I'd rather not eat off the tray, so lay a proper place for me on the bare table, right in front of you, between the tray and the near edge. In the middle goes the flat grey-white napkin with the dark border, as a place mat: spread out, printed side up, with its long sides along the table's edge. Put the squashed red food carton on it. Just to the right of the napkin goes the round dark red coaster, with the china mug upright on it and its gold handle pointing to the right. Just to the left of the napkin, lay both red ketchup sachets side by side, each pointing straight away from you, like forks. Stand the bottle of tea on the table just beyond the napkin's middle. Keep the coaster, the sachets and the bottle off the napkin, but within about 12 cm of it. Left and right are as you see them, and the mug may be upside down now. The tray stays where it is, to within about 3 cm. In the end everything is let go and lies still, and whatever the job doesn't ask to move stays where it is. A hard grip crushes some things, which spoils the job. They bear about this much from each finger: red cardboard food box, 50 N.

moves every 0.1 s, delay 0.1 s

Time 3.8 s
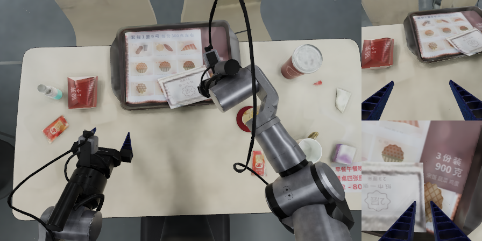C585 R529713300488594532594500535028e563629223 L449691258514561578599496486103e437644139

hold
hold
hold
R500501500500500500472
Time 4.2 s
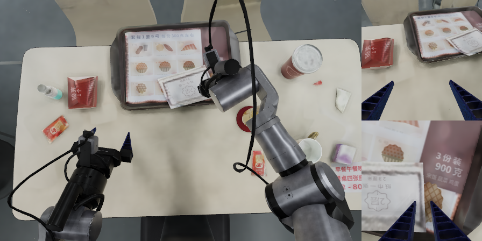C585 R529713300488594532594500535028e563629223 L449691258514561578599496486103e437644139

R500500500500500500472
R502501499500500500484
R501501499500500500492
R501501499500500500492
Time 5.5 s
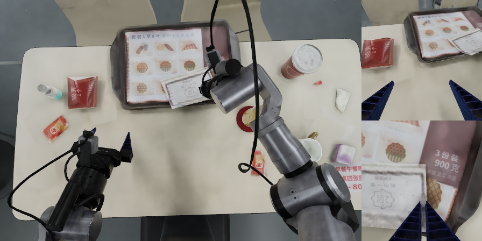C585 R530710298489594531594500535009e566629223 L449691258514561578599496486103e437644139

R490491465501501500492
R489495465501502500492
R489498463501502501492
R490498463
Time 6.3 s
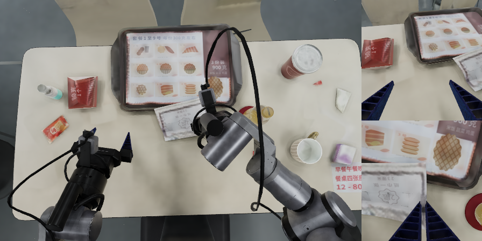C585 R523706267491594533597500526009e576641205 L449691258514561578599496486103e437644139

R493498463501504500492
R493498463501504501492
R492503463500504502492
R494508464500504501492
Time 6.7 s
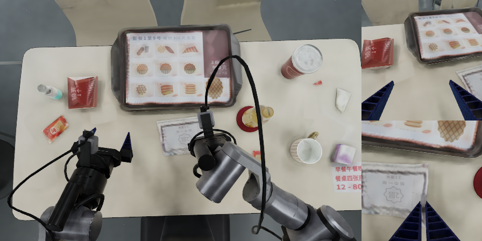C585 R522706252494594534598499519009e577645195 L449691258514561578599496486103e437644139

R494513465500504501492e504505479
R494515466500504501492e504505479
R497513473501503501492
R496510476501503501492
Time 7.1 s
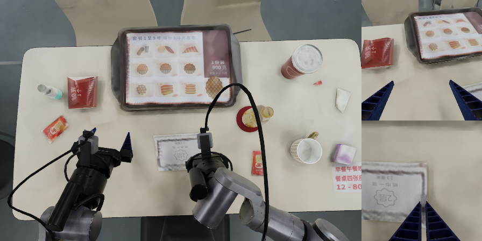C585 R521712238496594534599499512009e578648186 L449691258514561578599496486103e437644139

R497505484
R495502488500501501492
R495500494
R496500495
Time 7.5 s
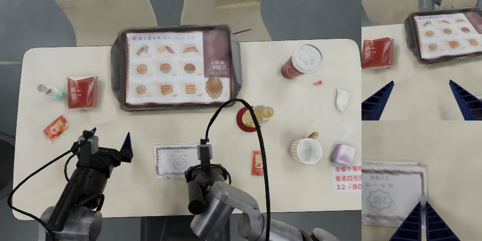C585 R521714231497594534600499509009e579649181 L449691258514561578599496486103e437644139

R497500497
R497500498
R497500499
R497500500
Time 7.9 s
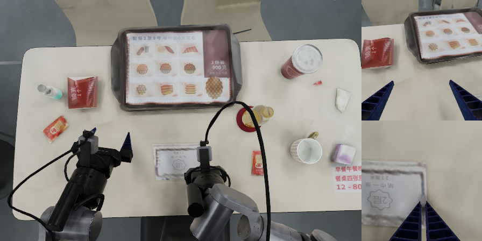C585 R520714230497594535600500509009e579649180 L449691258514561578599496486103e437644139

R498500500
R498500500
R497500500
R497500500
R501488500500501501540
R504476500499501501540
R530479504498502500540
R553488506496502500529
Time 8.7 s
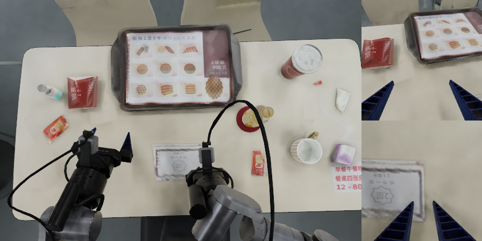C585 R523710229497595532600500508044e581647180 L449691258514561578599496486103e437644139

R568496506494504499515
R566498507495504500506
R565499507495504500500
R563500506495504500500
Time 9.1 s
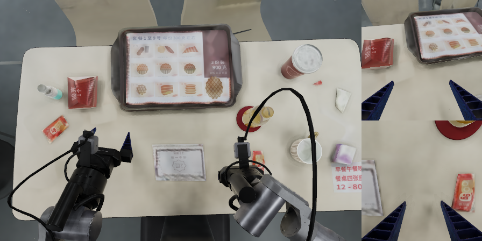C585 R549709228499597523600500505065e598639176 L449691258514561578599496486103e437644139

R549500507497503499500
R535500506498503499500
R515499505
R506498504
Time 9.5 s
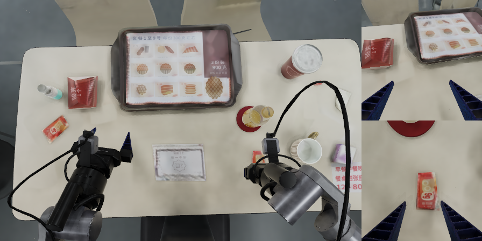C585 R566710229500599517600500501065e608630173 L449691258514561578599496486103e437644139

R499498503
R499498504
R499498504
R499498504
R499499503
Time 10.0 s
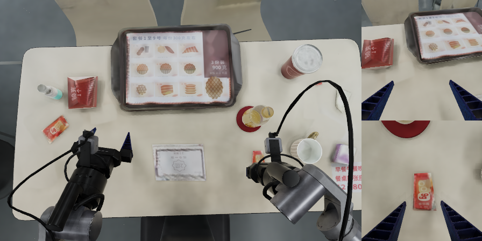C585 R567709229500599517600500500065e608630173 L449691258514561578599496486103e437644139

R499499502
hold
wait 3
R500502500
R500505500
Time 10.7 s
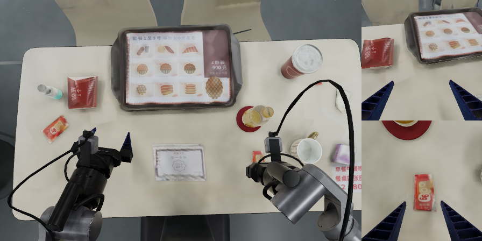C585 R567709230500598518600500500065e608630173 L449691258514561578599496486103e437644139

R501507499
R500506497
R500506497499499500500
R500507497
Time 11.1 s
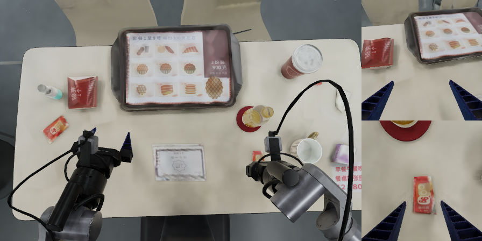C585 R567711230500598518600500501065e608630173 L449691258514561578599496486103e437644139

R500508497
R500506497
R500506496
R500507497
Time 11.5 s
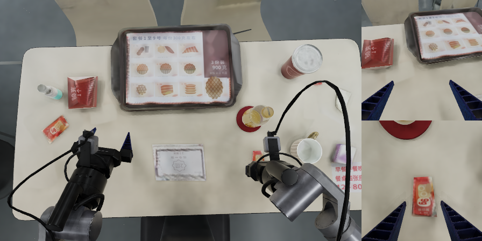C585 R567713230500598518600500501065e608630173 L449691258514561578599496486103e437644139

R500507496
R500506497
R500506497
R499506497
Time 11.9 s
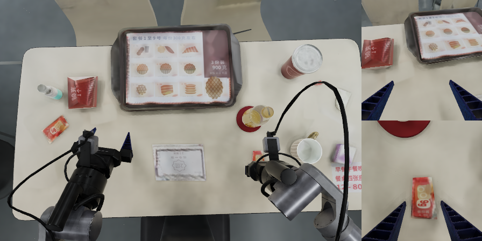C585 R568714230500598518600500501065e607631173 L449691258514561578599496486103e437644139

R499506497
R500500500
hold
hold
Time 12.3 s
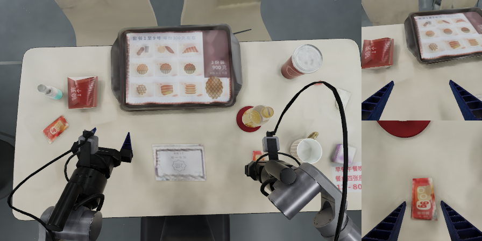C585 R567715231500598518600500501065e607631173 L449691258514561578599496486103e437644139

R501501498
R501501498
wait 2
R500501499501500500471
R500500500501500500471
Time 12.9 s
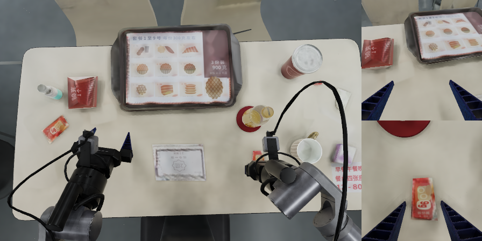C585 R567715230500598518600500501065e607631173 L449691258514561578599496486103e437644139

R499500499500500500483
R499500499500500500495
R499500500500500500495
hold
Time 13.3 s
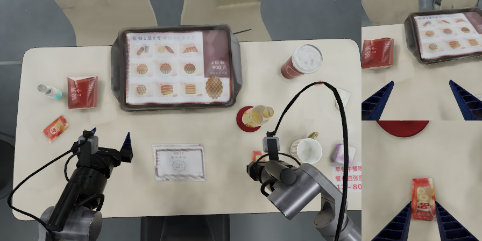C585 R568715230500598518600500501042e607631173 L449691258514561578599496486103e437644139

R499500500500500500506
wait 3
R500486500
R500471500
R492454508
R482445512
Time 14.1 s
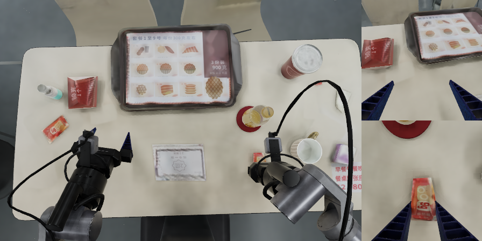C585 R567710229500599517600500501042e609630173 L449691258514561578599496486103e437644139

R461467523
R444494529
R436508528e457517554
R439510529e457508553
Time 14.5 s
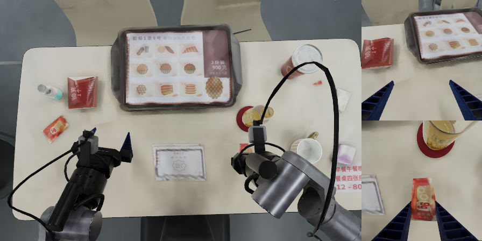C585 R549698238500598518600500500042e598635190 L449691258514561578599496486103e437644139

R440510530
R439511528
R440511528
R441511529e446490535
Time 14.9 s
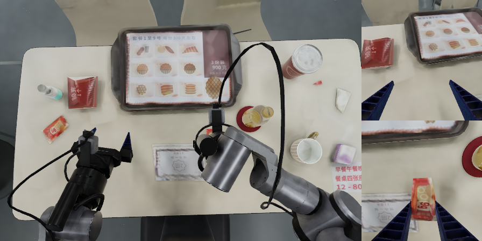C585 R524702250499598518600500501042e578638208 L449691258514561578599496486103e437644139

R446511527e451484532
R452511525
R472516515
R489521508
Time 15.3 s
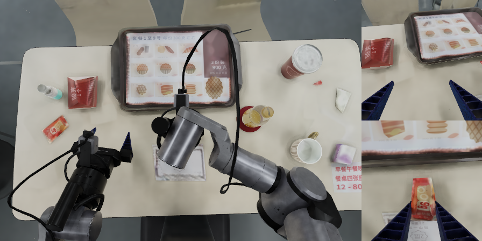C585 R502707260499598518600501502042e558634219 L449691258514561578599496486103e437644139

R501521503e497496504
R500515500e500495505
R504509503
R503507502
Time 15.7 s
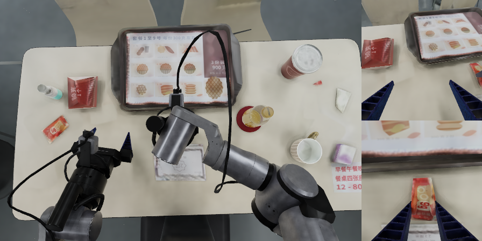C585 R500713261500598518600500502042e555633220 L449691258514561578599496486103e437644139

R502504501
hold
hold
hold
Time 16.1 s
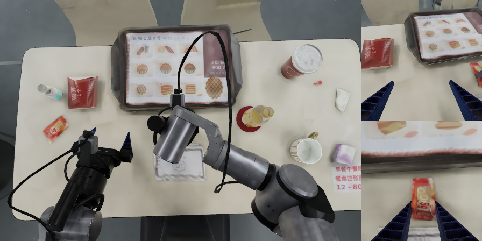C585 R501715262500598518600500501042e554633220 L449691258514561578599496486103e437644139

hold
R500500501500500500514 L500500500500500500463
R500500501500500500510 L500500500500500500463
R500500500500500500505 L500500500500500500476
L500500500500500500494
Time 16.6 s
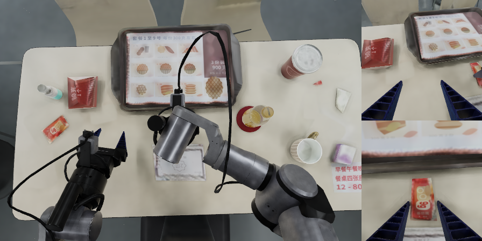C585 R501715262500598518600500501052e554633220 L449691258514561578599496486069e437644139

hold
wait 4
L500499500494500501500
L500499501488500502500
R501489501 L501494505480500503500e479518553
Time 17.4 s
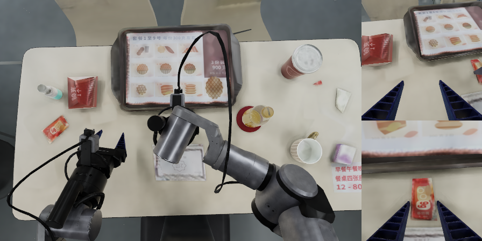C585 R501715262500598518600500501052e555633220 L449692257513566574599496486066e436646144

R503478501500501500500 L503494504473500504500e470518579
R519464504499510501500e523486513 L508491508472501506500
R534456505497517501500e533483515 L514495508472500505500
R546455510498520500500 L528502508471499504500e469476605
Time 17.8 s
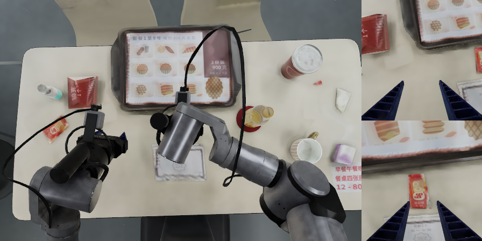C585 R503707261500599516600501495052e559631222 L450691257508588547599497489066e430651168

R545458508497522501500 L539508507470498504500e454450611
R548460507496523501500 L541517505474498507500e492458591
R548459507497523501500e539476506 L547520508482496507500
R549459507497523502500e542471505 L559524503489496502500
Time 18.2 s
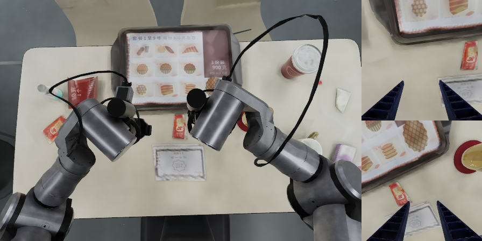C585 R525688264504599510592500460052e575624225 L468695260502600508600499494066e426639209

R550458509498523501500 L558524504494496501500e545491525
R549459508498523502500 L554523503497496501500e539489520
R548459507497523503500 L550521504499497501500
R548461506497523503500e536467494 L537516502500498501500
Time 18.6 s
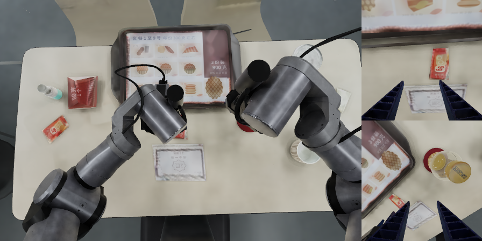C585 R545671266504600504574500432052e590614224 L492705261501600500600499500066e445636219

R546462508498522502500e534465493 L524511501500498501500
R536471507499517502500 L510506501e503490510
R526478505500513502500 L503502500e494489511
R514489501500507501500 L496500503
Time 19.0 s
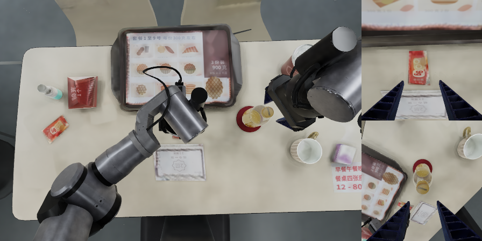C585 R561657268501600501553500415052e601603222 L501708260501600499600499502066e453633221

R505497500e505491499
Re503493500
hold
hold
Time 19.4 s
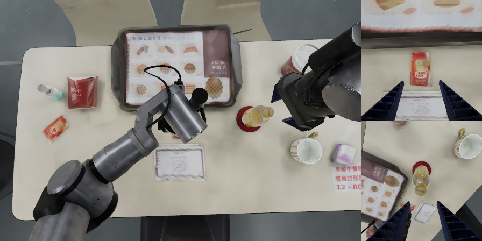C585 R563656268500600501549501413052e603601221 L501708261500600500600500502066e452632223

hold
L499503500
L499505500
L499506499
L499504499e495493506
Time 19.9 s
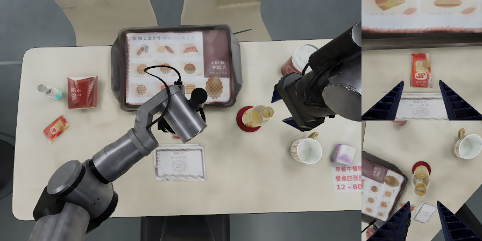C585 R563656268500600501549500413052e603600221 L501709261500600500600500502066e452632223

L500505499e495492508
L497505503
L499506500
L499504500
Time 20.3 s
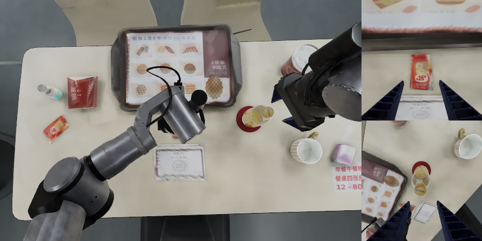C585 R563656268500600501549500413052e603600221 L501711261500600500600500502066e451630224

L500504499
L500506499e498495504
L500506499e498495505
L497504502
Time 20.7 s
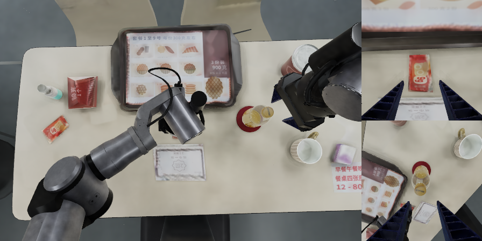C585 R563656268500600501549500413052e603600221 L501714261500600500600500502066e451630225

L499504500
L500504500
L501504499
L500504499
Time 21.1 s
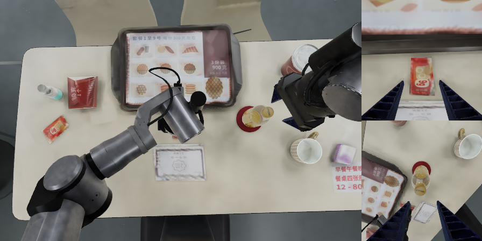C585 R563656268500600501549500413052e603600221 L500715261500600500600500502066e451629225

L500504499e499496503
L500505500e500495504
L500500500
hold
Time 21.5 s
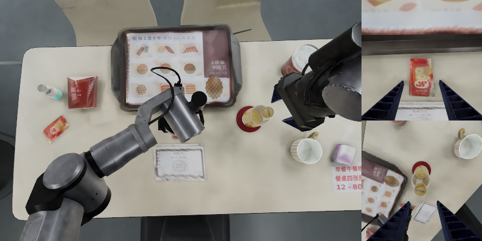C585 R563656268500600501549500413052e603600221 L501715261500600500600500502066e451628226

L500499499
hold
hold
hold
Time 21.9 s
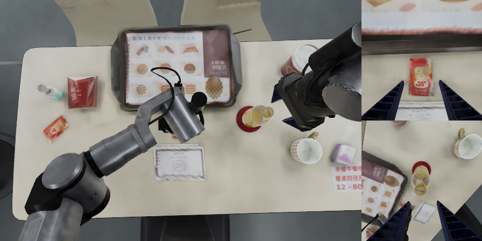C585 R563656268500600501549500413052e603600221 L501715261500600500600500502066e451628226

hold
L499501500500500500471
L499500500500500500471
L500500500500500500483
L501500500500500500495
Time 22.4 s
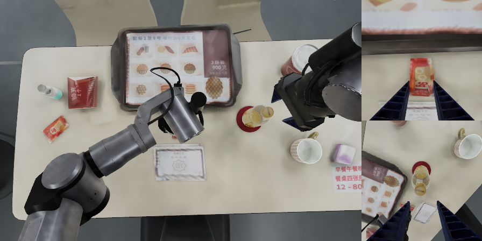C585 R563656268500600501549500413052e603600221 L500715261500600500600500502042e450628226

L500500500500500500495
hold
L500500500500500500506
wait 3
L499490499
L498479498
L484476485
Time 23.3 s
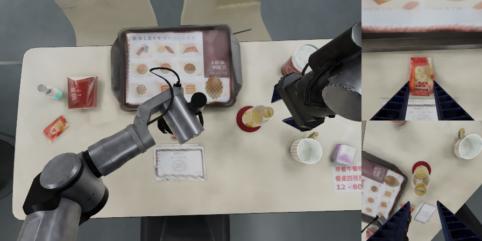C585 R563656268500600501549500413052e603600221 L500713260499600499600501502042e447628226

L469479471
L459490460
L460496458
L457499457
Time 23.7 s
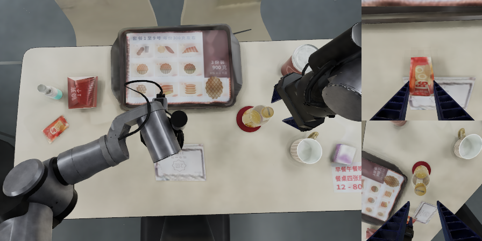C585 R563656268500600501549500413052e603600221 L486706249499600500600501503042e430629222

L457499456
L465504463e459493477
L473508471e469492481
L484512483
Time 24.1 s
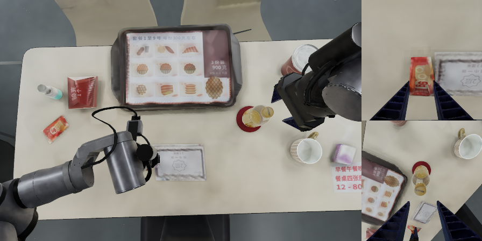C585 R563656268500600501549500413052e603600221 L469707234500600500600500503042e412628213

L492516491
L498515497
L499512498
L501508499
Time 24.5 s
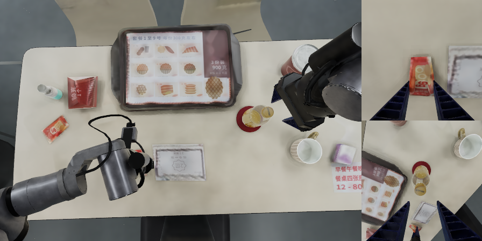C585 R563656268500600501549500413052e603600221 L466712231500600500600500502042e408628209

L500506500
L500503500
hold
hold
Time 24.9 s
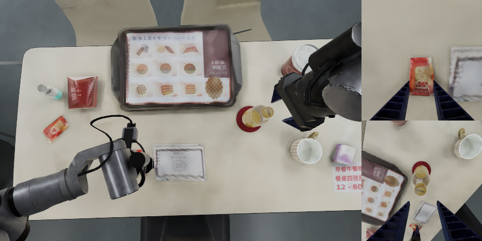C585 R563656268500600501549500413052e603600221 L466715231500600500600500502042e408629209

hold
L501501500500499500514
L501501500500499500510
L500500500500500500505
hold
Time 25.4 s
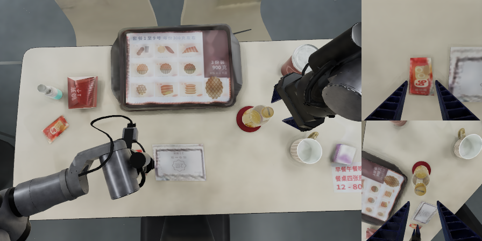C585 R563656268500600501549500413052e603600221 L466715231500600500600500503052e408629209

hold
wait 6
L498488503500500500540
L496476505501500500540
L481474528505500502538
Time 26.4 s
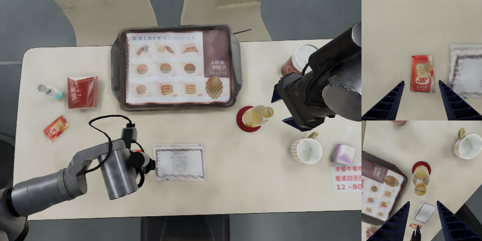C585 R563656268500600501549500413051e603600221 L465712231499600499600501503075e407627209

L466479544507501503519
L456485555509500504508
L456489555509500504500
L456490555509500504500
